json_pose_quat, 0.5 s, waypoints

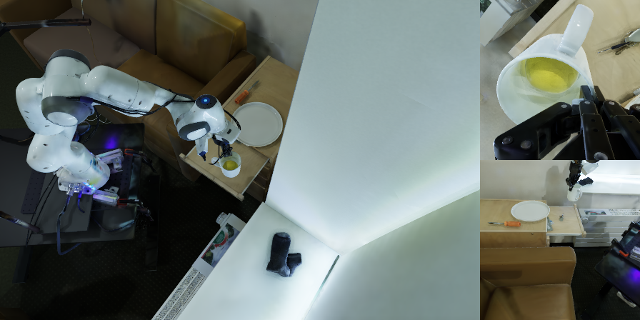R 608 31 191, 18 -6 -98, -10 99 -8, 6. Camera 626 -601 1354, 2 46 -89, 100 -6 -1
{"arm": {"position": [0.608, 0.031, 0.191], "rotation": [0.090, -0.055, 0.994, -0.033], "gripper": 0.006}}

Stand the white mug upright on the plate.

{"arm": {"position": [0.699, 0.222, 0.186], "rotation": [0.091, -0.148, 0.984, -0.029], "gripper": 0.000}}
